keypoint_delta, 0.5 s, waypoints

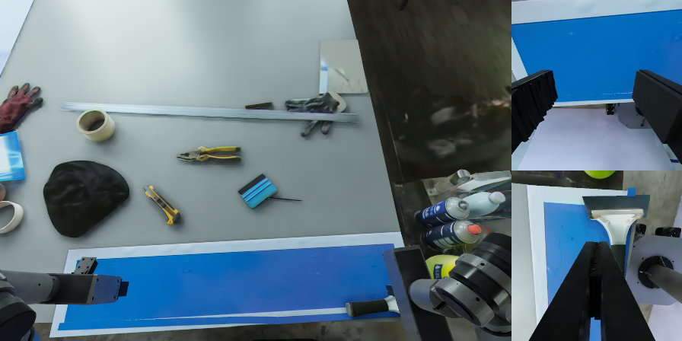R 294 604 -10, 23 97 2, 11 0 -99, 0. L -324 606 -8, 0 100 -1, 100 0 -2, 72. Camera 727, 0 92 40, 100 0 0

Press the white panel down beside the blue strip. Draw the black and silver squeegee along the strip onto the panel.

R547571550428499532434506534 L500500500
